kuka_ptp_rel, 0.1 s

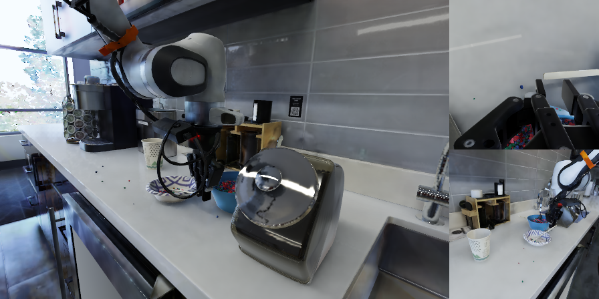R joints -3 -5 -18 -145 -1 141 7, 425 -159 55, 0 0 -100, 46 89 0, 26. Camera -6 -442 280, 86 46 -22, 48 -88 3

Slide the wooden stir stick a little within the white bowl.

PTP_REL {A1 -0.04, A2 -0.96, A3 0.08, A4 -1.00, A5 -0.45, A6 0.07, A7 0.41}
GRIP(26.9)
